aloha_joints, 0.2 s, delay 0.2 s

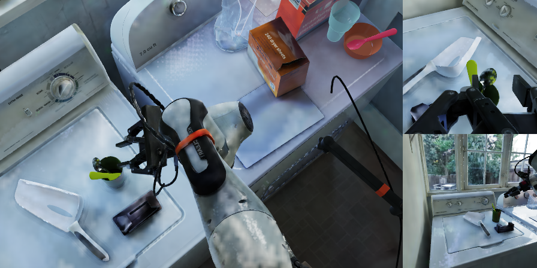R joints -18 6 -9 -125 71 118 52, 594 -93 233, 52 66 -54, 81 -58 7, 43. Camera 216 -5 1295, 25 -24 -94, -68 -73 0
[-0.317, 0.097, -0.150, -2.180, 1.233, 2.055, 0.912, 0.51]

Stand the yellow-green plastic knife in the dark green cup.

[-0.323, 0.050, -0.157, -2.213, 1.193, 2.029, 0.955, 0.51]
